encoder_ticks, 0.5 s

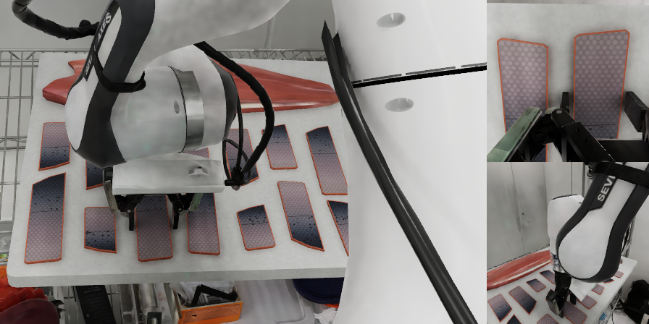R joints 13 39 1 -119 -2 158 13, 557 135 35, 0 0 -100, -3 100 0, 59. Camera -126 180 744, 74 -18 -64, -13 -98 13
2194,2494,2054,698,2024,3845,2191,59

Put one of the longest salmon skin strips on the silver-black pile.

2194,2489,2055,694,2022,3847,2188,49
